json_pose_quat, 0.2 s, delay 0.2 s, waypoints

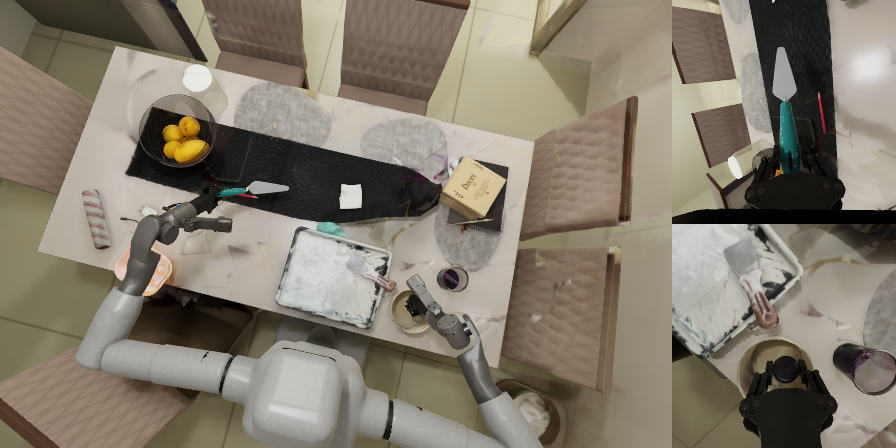R 285 -272 144, 23 26 -94, 75 -66 0, 38. L 462 431 247, 63 -20 -75, -75 7 -66, 29. Camera 277 -4 1354, 16 4 -99, 24 -97 0
{"right": {"position": [0.285, -0.272, 0.144], "rotation": [0.073, -0.897, -0.405, -0.164], "gripper": 0.038}, "left": {"position": [0.462, 0.431, 0.247], "rotation": [0.186, -0.609, 0.709, -0.304], "gripper": 0.029}}

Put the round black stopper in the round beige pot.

{"right": {"position": [0.279, -0.279, 0.143], "rotation": [0.072, -0.898, -0.405, -0.159], "gripper": 0.000}, "left": {"position": [0.443, 0.426, 0.227], "rotation": [0.134, -0.676, 0.641, -0.338], "gripper": 0.000}}
